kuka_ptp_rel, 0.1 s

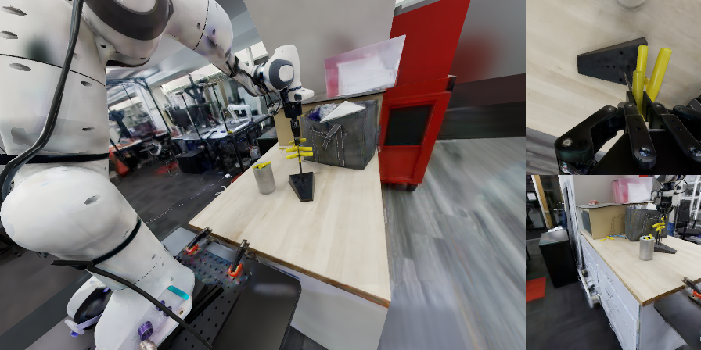R joints -8 26 -8 -96 5 123 47, 653 -173 258, 1 0 -100, 91 40 1, 13. Camera -17 -419 503, 71 51 -47, 47 -86 -22

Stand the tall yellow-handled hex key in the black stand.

PTP_REL {A1 -0.06, A2 0.16, A3 0.04, A4 -0.32, A5 0.03, A6 0.49, A7 -0.02}
GRIP(0.3)
